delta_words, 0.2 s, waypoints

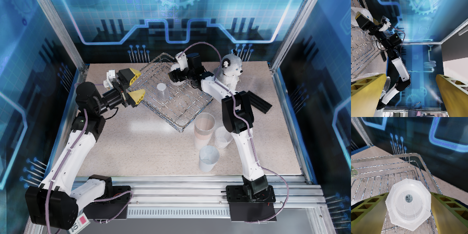R 0 832 773, -52 51 68, 80 0 61, 70. L -131 586 483, 80 0 59, 0 -100 1, 92. Camera 961, -1 86 51, 100 1 0

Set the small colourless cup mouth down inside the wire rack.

R down 24 tipaway 1 close 16 L tipaway 0 open 1
